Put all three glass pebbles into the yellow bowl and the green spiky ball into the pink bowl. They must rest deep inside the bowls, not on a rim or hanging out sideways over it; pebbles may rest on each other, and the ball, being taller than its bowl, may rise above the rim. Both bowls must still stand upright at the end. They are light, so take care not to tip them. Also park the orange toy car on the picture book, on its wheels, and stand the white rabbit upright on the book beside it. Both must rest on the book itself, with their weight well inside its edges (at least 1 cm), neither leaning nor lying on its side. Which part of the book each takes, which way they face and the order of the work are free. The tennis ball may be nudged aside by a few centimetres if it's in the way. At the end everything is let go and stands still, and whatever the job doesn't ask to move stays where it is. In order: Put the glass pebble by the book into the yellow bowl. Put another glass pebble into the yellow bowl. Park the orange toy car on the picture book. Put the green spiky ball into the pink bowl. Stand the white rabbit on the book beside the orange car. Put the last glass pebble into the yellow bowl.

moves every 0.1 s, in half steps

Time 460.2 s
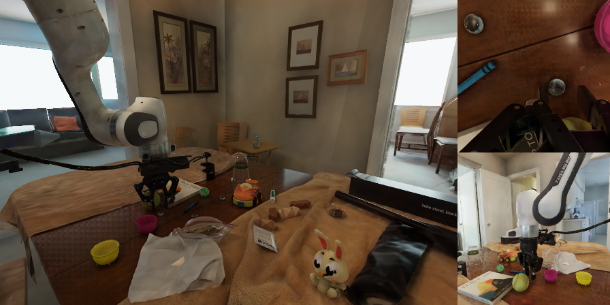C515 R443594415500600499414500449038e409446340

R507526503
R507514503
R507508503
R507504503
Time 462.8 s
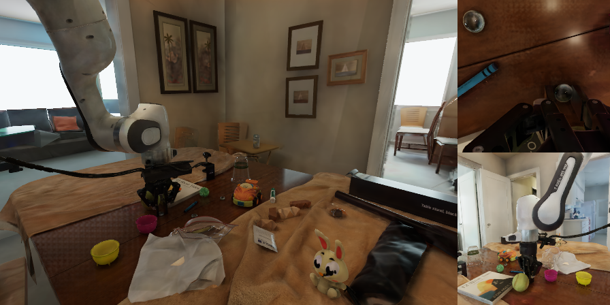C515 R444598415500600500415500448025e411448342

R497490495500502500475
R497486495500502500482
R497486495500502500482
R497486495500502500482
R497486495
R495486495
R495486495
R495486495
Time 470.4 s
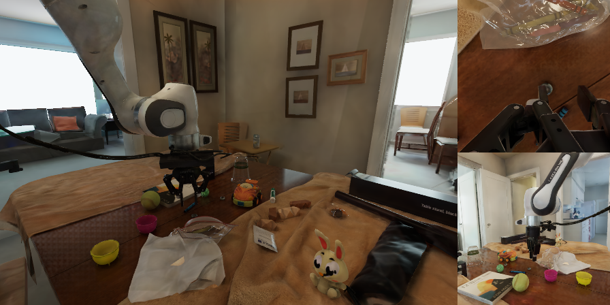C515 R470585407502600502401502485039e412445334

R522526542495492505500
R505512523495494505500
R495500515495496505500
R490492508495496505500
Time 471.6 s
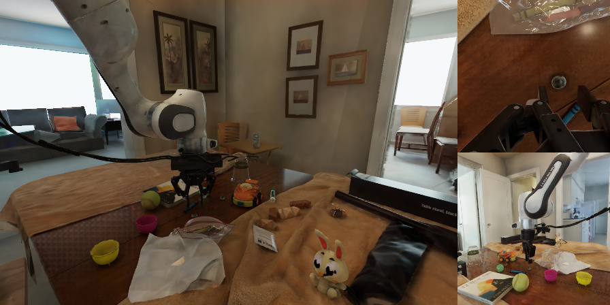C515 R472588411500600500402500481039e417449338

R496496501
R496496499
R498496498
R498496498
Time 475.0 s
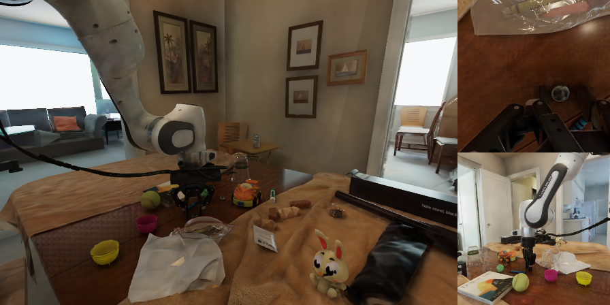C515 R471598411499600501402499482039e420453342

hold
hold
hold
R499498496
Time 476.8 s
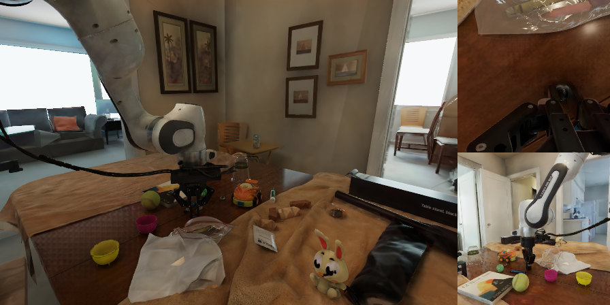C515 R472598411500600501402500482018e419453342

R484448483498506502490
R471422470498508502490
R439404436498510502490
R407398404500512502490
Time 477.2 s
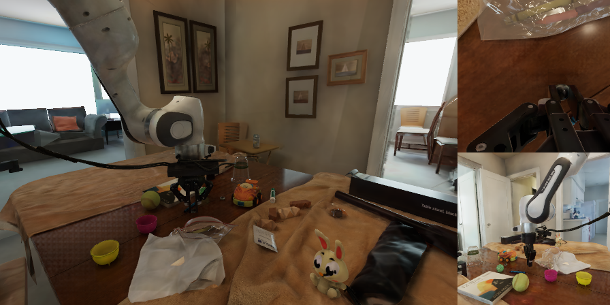C515 R471593410501600500401501484018e417450340

R379408377500512502490
R361420361501514504490
R351436355503514503490
R351448355504514501490
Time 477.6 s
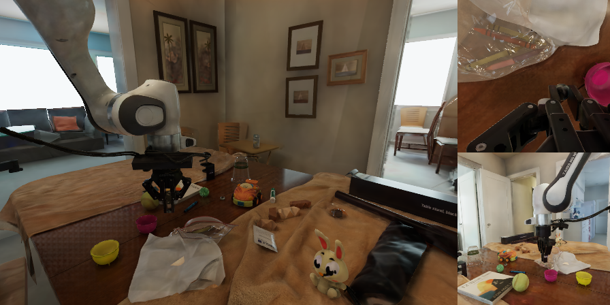C515 R454582391499600498400499490018e402438325

R354462358506514499490
R358472359508514498490
R369488371508514498490
R381498381507512496490
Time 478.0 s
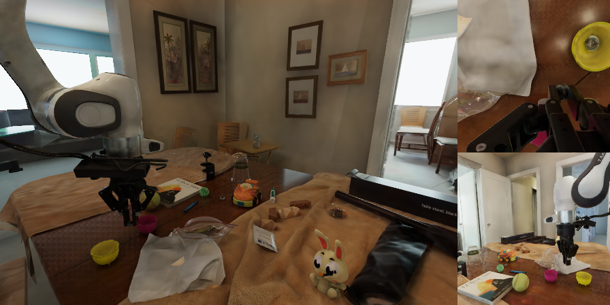C515 R435581372498600497400498496018e388432310

R413514411507512496490
R437528438507510496490
R464528467507508496490
R480524486508506498490
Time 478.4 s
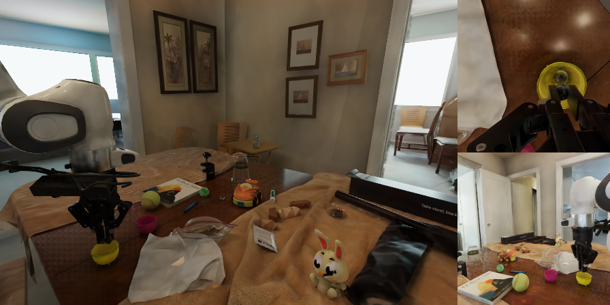C515 R427585362499600498400499500018e382432304

R489514498506504499490
R495508503506504499490
R495504505
R495502503
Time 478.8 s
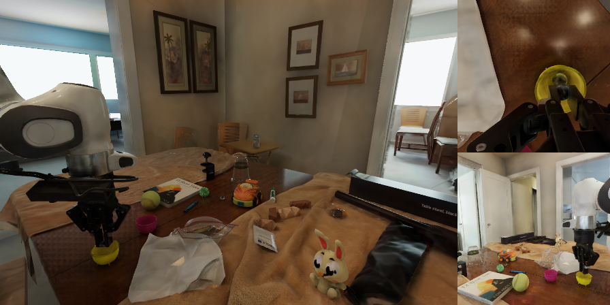C515 R426586362500600499400500500018e383432305

R495500503
R495500503
R496500501
hold
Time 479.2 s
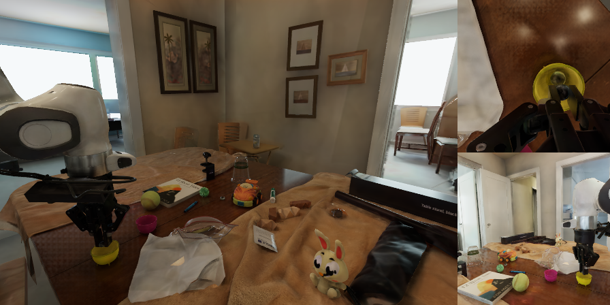C515 R425587363500600500400500502018e383432305

hold
R502498498
R503496497
R503496497
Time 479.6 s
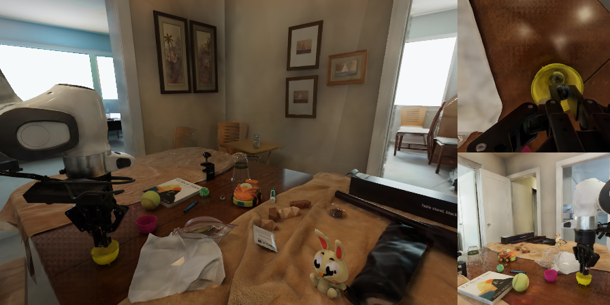C515 R425587363500600500400500502018e383432305

R503496497
R503496497
R503496497
R503498497
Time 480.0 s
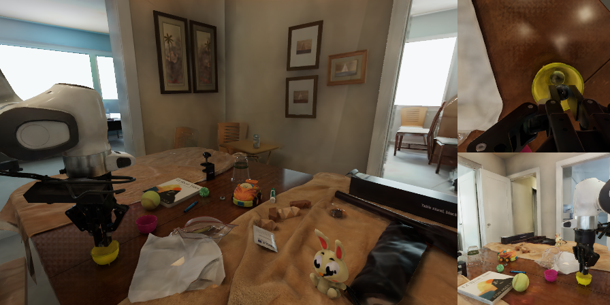C515 R425587363500600501400500501018e382432305

hold
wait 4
R500508500
R500518498
R500524498
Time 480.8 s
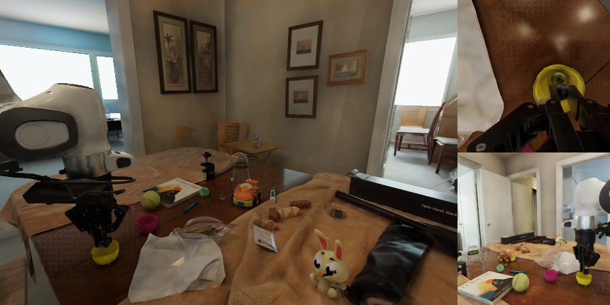C515 R426587362500600501400500502018e382432305

R500528500
R500528502
R501526504
R503520505498498500514
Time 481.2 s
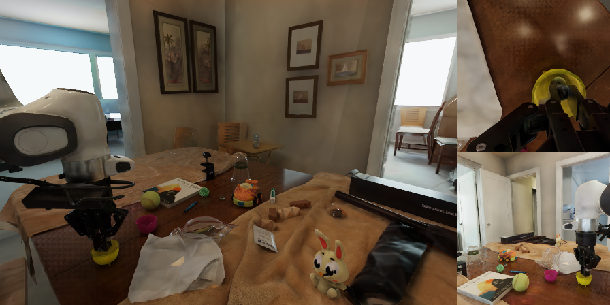C515 R425589361500600501400500502018e384432307

R503516505498498500507
R504512507500498500507
R506510509
R506510509
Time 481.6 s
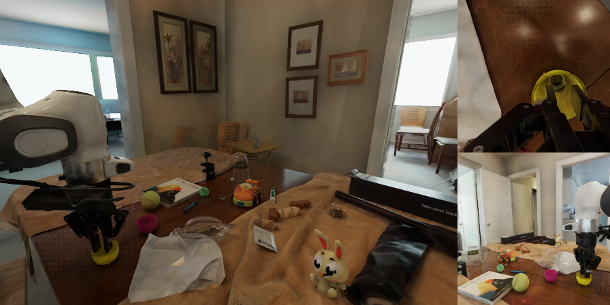C515 R425590361500600501400500502024e385432308

R504510507
R503508505
R503504505
R503500503
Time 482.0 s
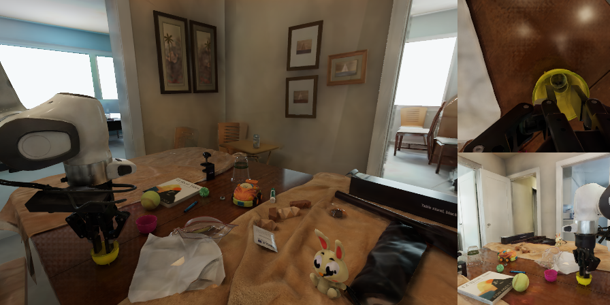C515 R425591362500600501400500501024e387432310

hold
hold
R501478496
R499460496
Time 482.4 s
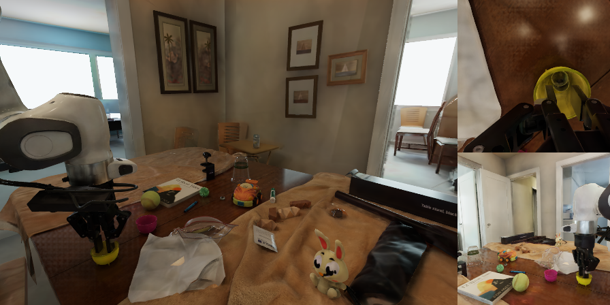C515 R426591363500600501400500501024e387432310

R520436516500504500540
R536416535498508500540
R572412566498510500540
R599418589498514500540
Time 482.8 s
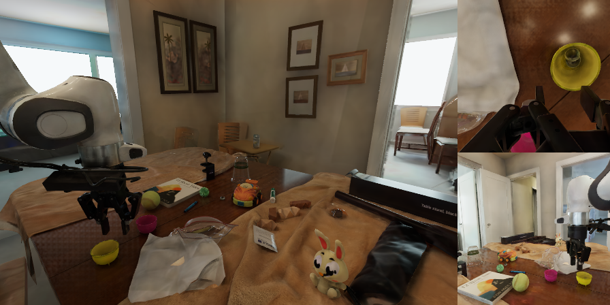C515 R433581369501600502400501502050e384432306

R619436601497518503540
R627456609495520505535
R632476614493522506526
R633490620493522508517
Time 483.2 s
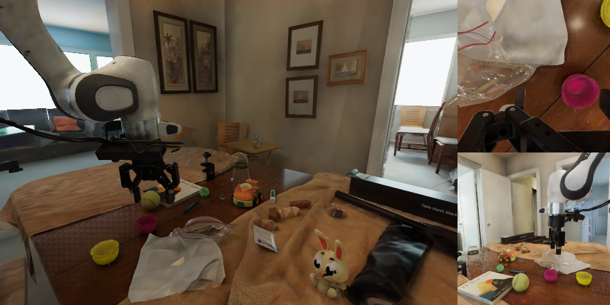C515 R453571385503600504400503510085e391433313

R634498624493524508508
R634502626493524508500
R635504628493524508500
R633504630493524508500
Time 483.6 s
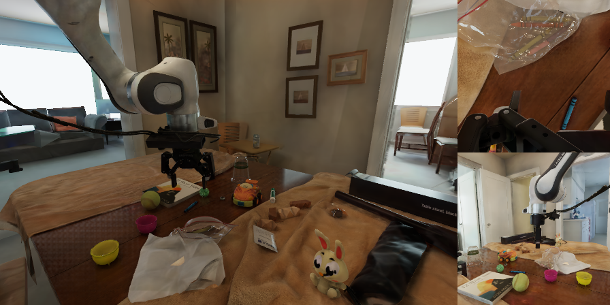C515 R474570401502600503402502519089e406439326

R634506632493524508500
R634508634493522506500
R635512636493522506500
R633516639495520505500
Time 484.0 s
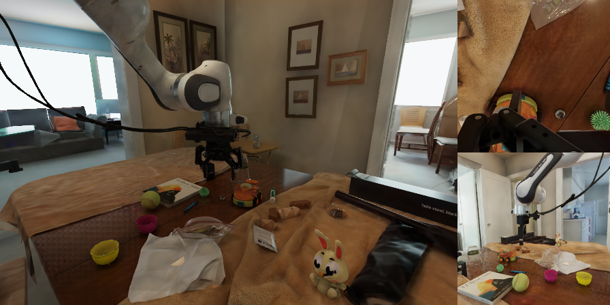C515 R495570418502600503404501529089e420451338

R623522632495520505500
R614528626495518505500
R590532611495518505500
R571532599495516505500
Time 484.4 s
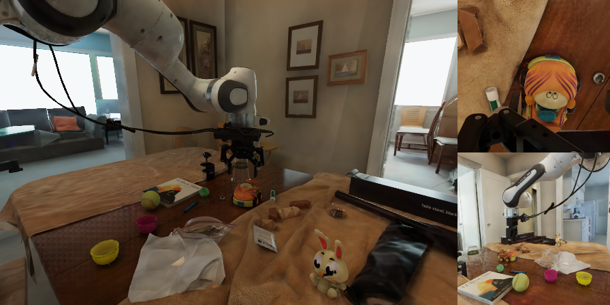C515 R513573431501600502407501536089e431469349

R542526579497512505500
R521518565497508505500
R499508549497506503500
R486498538
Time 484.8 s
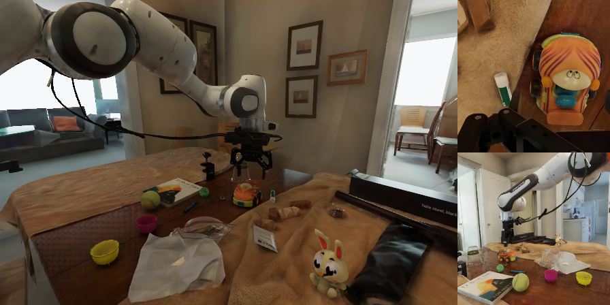C515 R520577436501600501408500538089e436481354

R478492529
R475490524
R474490520
R473492518
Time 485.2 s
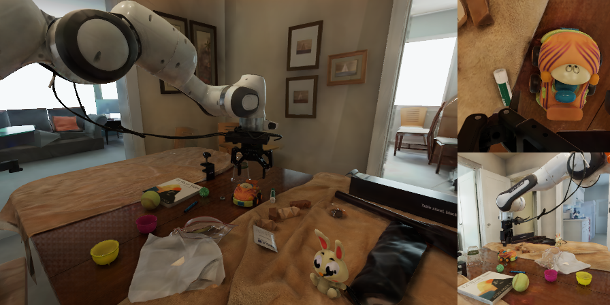C515 R520577438501600501408501539089e436483355

R475496518
R482498512
R491502506
hold
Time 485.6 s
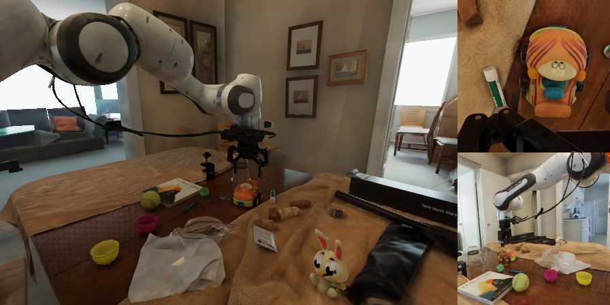C515 R517576441501600499408501540089e435484356

hold
hold
hold
hold
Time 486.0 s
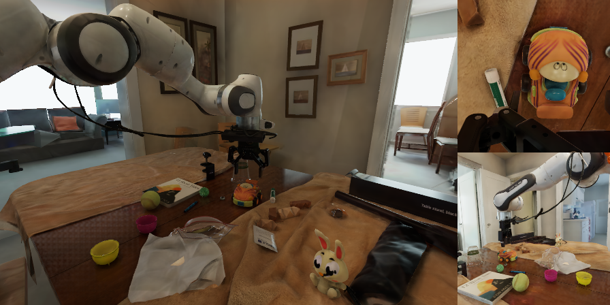C515 R518577440501600499409501540089e435484356

hold
hold
R500520498502504502500
R498542498502510502500
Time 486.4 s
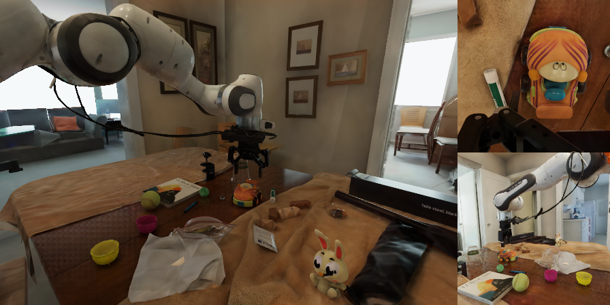C515 R517577440500600499409500541089e435484356

R498564500502512502500
R498578502502512500500
R501572506503508497500
R504558507503504495500
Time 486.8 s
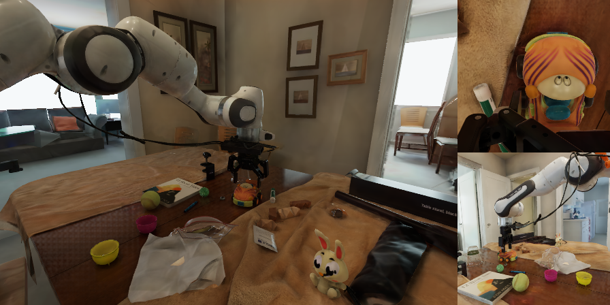C515 R516587439497600499411498545089e437488357

R506538507503504495500
R506522507503502495500
R506510507503502495500
R506504507503502495500
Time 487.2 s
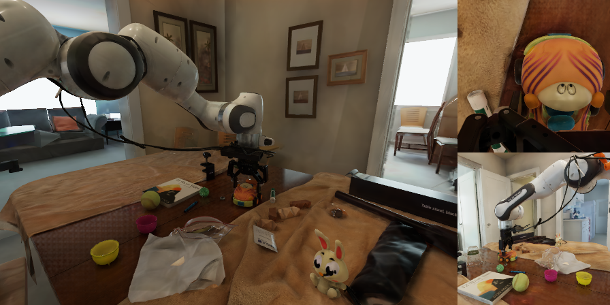C515 R516591439497600499411498545089e437490358

R506502507503502495500
R506502507503502495500
R506502507503502495500
R506502507503502495500
R503504505
R500504502
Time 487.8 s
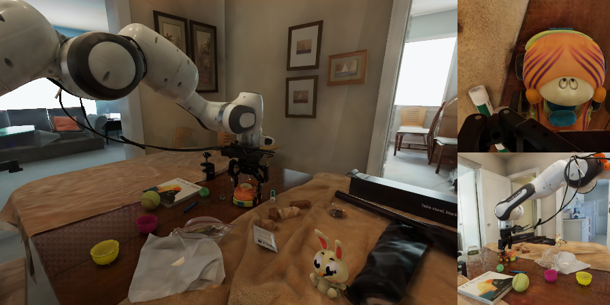C515 R517590440499600500411499546089e437490358

R498504500
R498504498
hold
hold
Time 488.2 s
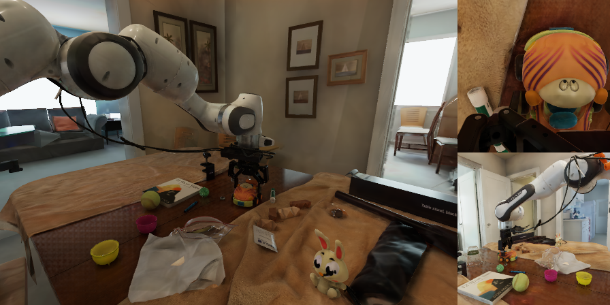C515 R517591440499600501411499546089e437490358

hold
R500496498
R500496498
R502496498
R502496498
R502496498
R500496498
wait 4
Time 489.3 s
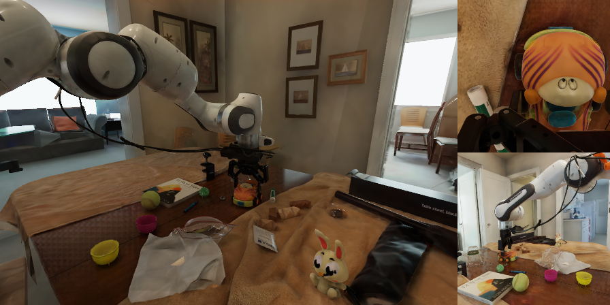C515 R517591441500600501411499546089e437490358

hold
hold
hold
R499500496500500500460
R500500498500500500460
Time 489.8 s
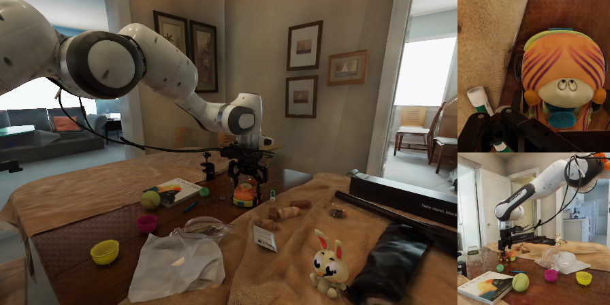C515 R517591440499600500411499546081e437490358

R500500498500500500460
R500500500500500500460
R500500502500500500460
R500500502500500500460
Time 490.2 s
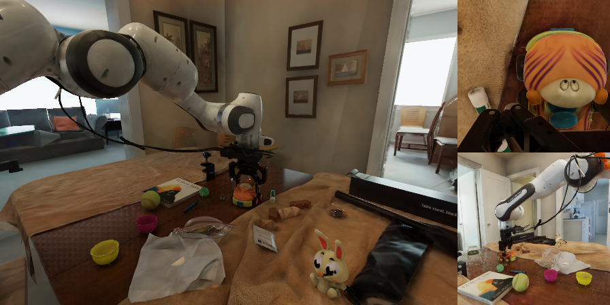C515 R517591440499600500411499546073e437489358

R500500502500500500460
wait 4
R500488502500502500490
R500474502500504500490
R483444508500506500490
R468420511500508500490
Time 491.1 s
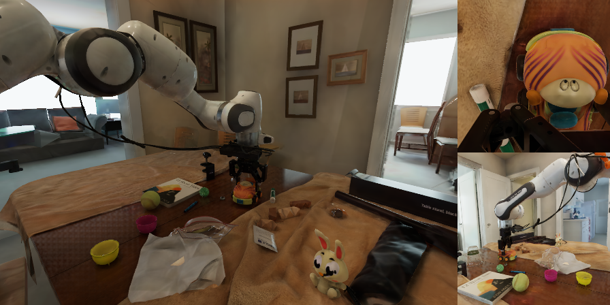C515 R517588441500600501412500548073e436487358

R418408526498510500490
R373408536497510503490
R333428543495512503490
R315446545495512503490
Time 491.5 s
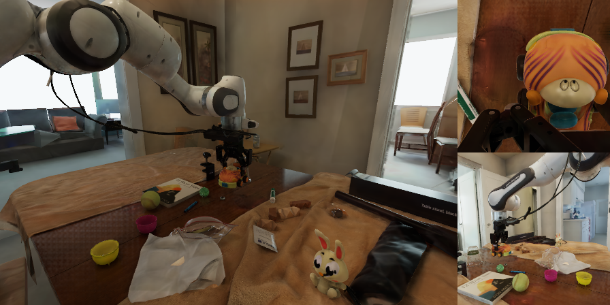C515 R501576450500600502415500553073e428477359

R313470541497512503490
R320486540498512500490
R329504540500512500490
R333514543500510500490
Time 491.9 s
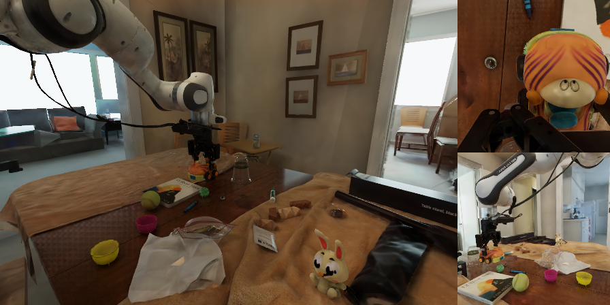C515 R475574458499600500418499557073e417469361

R353524541500510500490
R373530538500508498490
R416536527502506498490
R449540518
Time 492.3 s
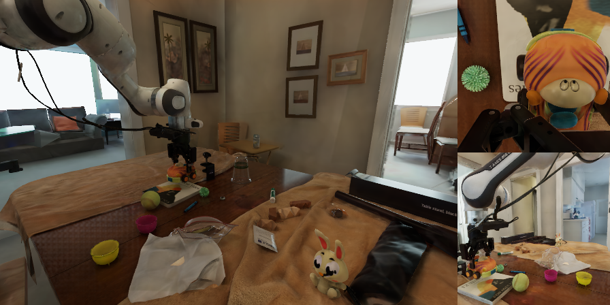C515 R453578465499600499420500560073e409467363

R481540508
R501540504
R510536506
R510532510
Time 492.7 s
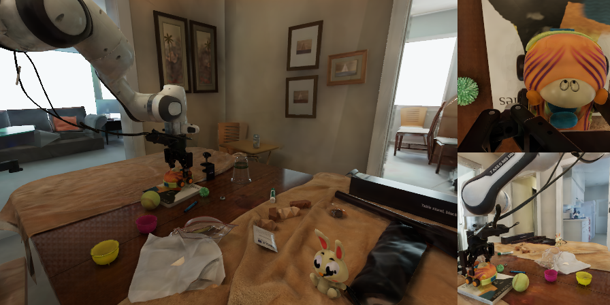C515 R449584464499600499421500561073e408467364

R510524510
R513520512
R513512512
R513510512
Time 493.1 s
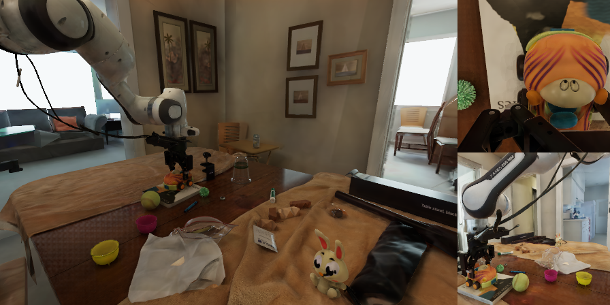C515 R449586464499600499421500561073e408468365

R513506512
R513506512
R512506510
R512506510
R510506510
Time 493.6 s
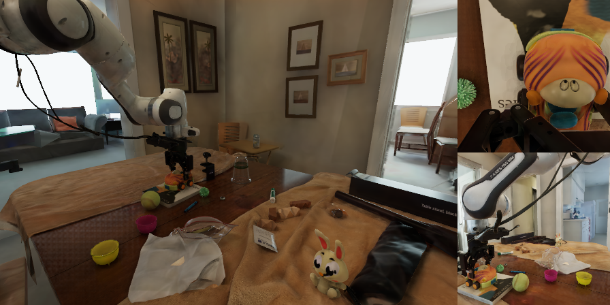C515 R450587465500600500421500561073e409469365

R508504508
R504502509
R501502506
R501502504
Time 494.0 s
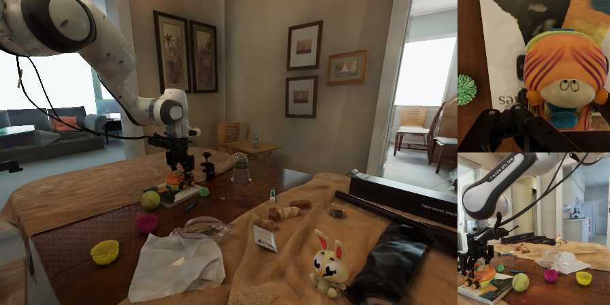C515 R451587466500600500421500561073e409469365

hold
hold
R496502499
R495502497
